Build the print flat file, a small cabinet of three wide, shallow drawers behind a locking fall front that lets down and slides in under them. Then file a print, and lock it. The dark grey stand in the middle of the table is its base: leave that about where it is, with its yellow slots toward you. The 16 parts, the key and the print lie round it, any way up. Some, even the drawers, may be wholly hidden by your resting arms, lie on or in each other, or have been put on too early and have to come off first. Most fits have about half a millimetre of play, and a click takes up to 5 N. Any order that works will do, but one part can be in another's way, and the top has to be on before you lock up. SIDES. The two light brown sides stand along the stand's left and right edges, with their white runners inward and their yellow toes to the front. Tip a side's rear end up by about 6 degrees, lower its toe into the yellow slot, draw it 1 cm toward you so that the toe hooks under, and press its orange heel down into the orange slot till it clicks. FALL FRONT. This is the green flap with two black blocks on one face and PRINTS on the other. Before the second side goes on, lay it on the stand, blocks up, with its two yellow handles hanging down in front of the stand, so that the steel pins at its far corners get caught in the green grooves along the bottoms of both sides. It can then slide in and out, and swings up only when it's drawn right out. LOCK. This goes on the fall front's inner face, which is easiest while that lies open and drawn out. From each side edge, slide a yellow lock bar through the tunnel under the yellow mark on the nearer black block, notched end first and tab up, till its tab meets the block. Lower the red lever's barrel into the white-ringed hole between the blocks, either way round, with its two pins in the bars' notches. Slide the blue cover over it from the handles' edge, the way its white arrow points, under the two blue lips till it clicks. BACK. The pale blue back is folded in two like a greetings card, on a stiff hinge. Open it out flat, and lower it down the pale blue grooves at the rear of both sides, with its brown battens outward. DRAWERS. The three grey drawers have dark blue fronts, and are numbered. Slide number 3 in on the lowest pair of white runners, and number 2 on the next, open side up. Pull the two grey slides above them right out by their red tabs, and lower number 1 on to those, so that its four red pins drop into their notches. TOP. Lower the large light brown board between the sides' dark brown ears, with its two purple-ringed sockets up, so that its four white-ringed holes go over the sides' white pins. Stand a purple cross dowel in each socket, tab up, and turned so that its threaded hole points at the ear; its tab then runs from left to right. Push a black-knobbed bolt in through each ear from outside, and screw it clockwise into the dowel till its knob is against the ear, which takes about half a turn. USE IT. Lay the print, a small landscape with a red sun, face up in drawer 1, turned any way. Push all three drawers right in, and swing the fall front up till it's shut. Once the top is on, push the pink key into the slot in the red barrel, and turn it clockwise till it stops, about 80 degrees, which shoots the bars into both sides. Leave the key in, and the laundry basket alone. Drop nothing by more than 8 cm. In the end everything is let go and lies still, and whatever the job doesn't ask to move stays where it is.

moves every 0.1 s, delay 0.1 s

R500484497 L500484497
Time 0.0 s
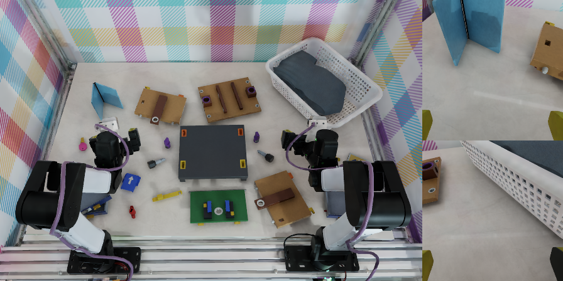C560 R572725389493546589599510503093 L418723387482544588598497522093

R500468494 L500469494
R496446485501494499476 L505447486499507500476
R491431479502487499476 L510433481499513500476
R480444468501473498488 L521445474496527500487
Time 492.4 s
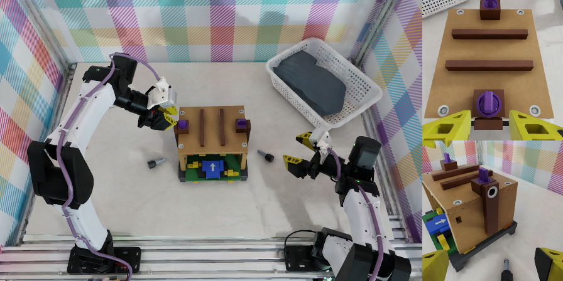C560 R552696358422521559560499580068 L473685376577564500502498400030

hold
L483500494501492499519
L466501487501485499519
L450513478501477500510
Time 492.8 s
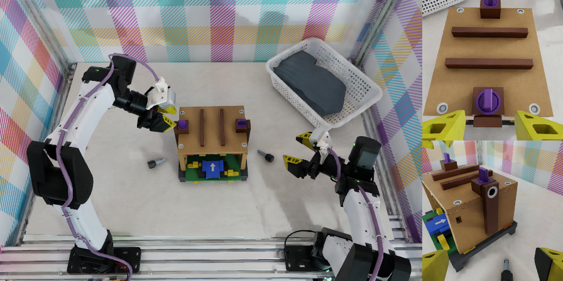C560 R552695358422521559560499580068 L469689374577564501507493401048

L445516477505474500500
L456535483507477500500
L467554492507482501500
L475568499507485502500
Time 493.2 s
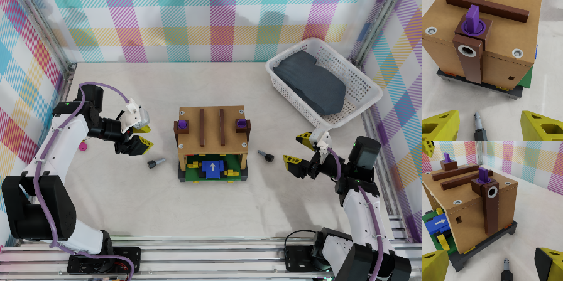C560 R552695358422521559560499580068 L453699363575563518531490406049

L475570503509487502500
L475561506512487503500
L475555509513488504500
L481545510511490504500
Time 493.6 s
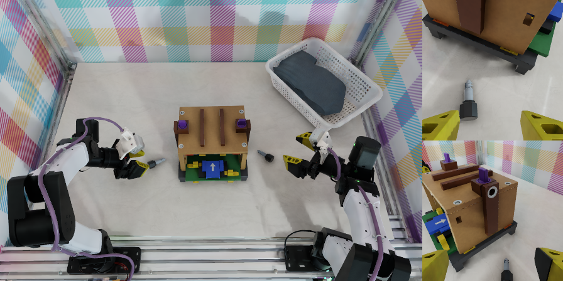C560 R552695358422521559560499580068 L446722359573563527543489410049

L484537510510492504500
L489520511509495504500
L492509511508496504500
L495504509507497504500
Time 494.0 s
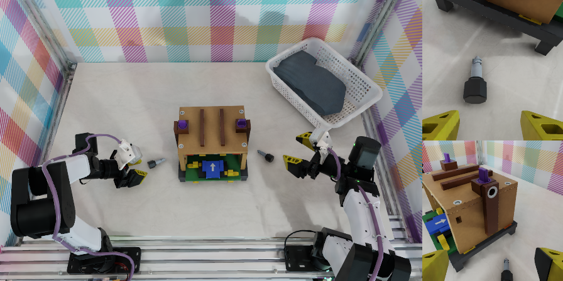C560 R552695358422521559560499580068 L443731360571562533547493412049

L496504505504498503500
L497505502503498503500
L497505501502498503500
L497505501501498503500
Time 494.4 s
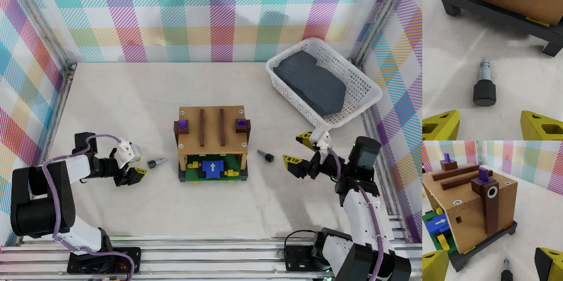C560 R552695358422521559560499580068 L443731361570562535548496412049

L497503501501498502500
L498501502
hold
hold
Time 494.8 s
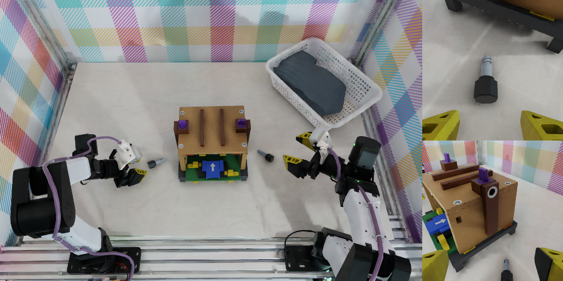C560 R552695358422521559560499580068 L442732361569563537549497413049

hold
hold
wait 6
L506504503
L510508507
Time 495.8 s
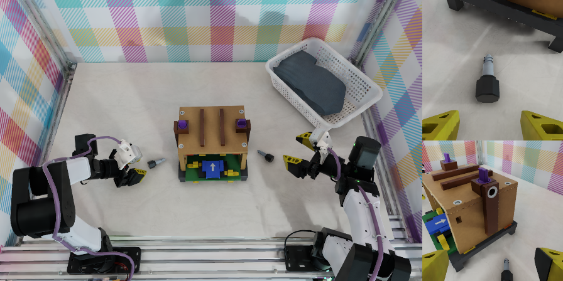C560 R552695358422521559560499580068 L442732362568563537550497413049

L513511509501500501500
L513513510
L508513507
L505512507
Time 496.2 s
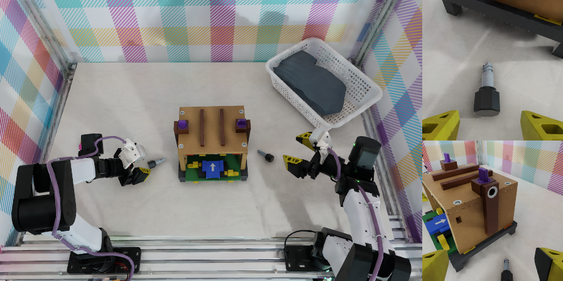C560 R552695358422521559560499580068 L446734364568563538549499413049

L505511506
L508512505
L508513504
L508513504
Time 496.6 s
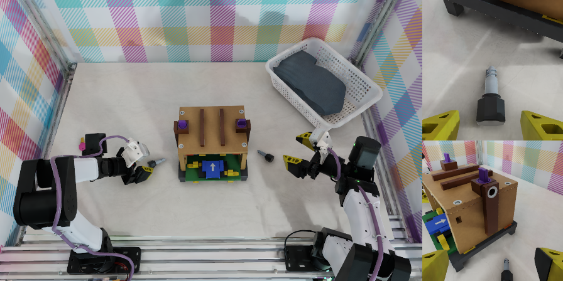C560 R552695358422521559560499580068 L447735365568563538550499413049

L506512504
L505510503
L503508502
L502508500
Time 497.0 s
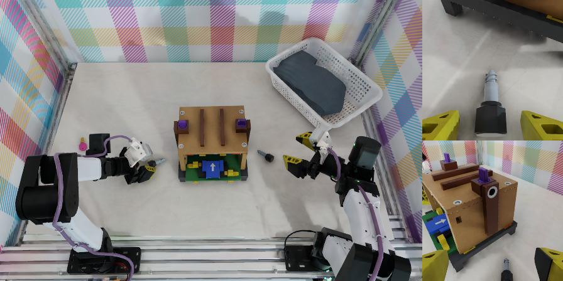C560 R552695358422521559560499580068 L448736366568563539550500413049

L502508500
L502508499
L502508499
L501507499
